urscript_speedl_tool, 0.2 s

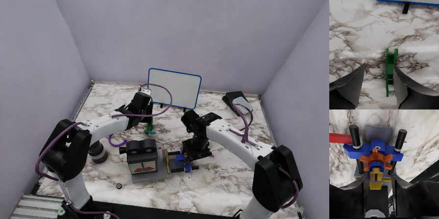R 120 710 313, 1 100 -2, 27 -2 -96, 40. L -86 703 530, 11 64 76, 99 0 -14, 52. Camera 810, 2 78 63, 100 -3 0

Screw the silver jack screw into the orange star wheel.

speedl(in_tool([-0.009, -0.002, -0.007, 0.06, -0.01, -1.53]), a=5) # right
rq_move(137) # right
speedl(in_tool([0.000, 0.000, 0.000, 0.00, 0.00, 0.00]), a=5) # left
rq_move(101) # left
